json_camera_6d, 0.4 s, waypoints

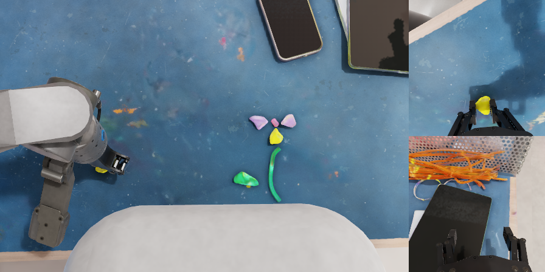R 373 -225 774, -19 -70 69, 97 -25 1, 72. L -150 42 847, 1 24 97, -94 -34 9, 21. Camera 858, -4 -15 -99
{"right": {"position": [0.373, -0.225, 0.774], "rotation": [-0.162, -0.673, -0.722, 0.969, -0.246, 0.012], "gripper": 0.072}, "left": {"position": [-0.150, 0.042, 0.847], "rotation": [-0.351, 0.909, -0.223, -0.936, -0.339, 0.094], "gripper": 0.021}}

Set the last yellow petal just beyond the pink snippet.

{"right": {"position": [0.373, -0.225, 0.774], "rotation": [-0.162, -0.673, -0.722, 0.969, -0.246, 0.012], "gripper": 0.072}, "left": {"position": [-0.145, 0.037, 0.820], "rotation": [-0.356, 0.909, -0.218, -0.934, -0.343, 0.096], "gripper": 0.015}}
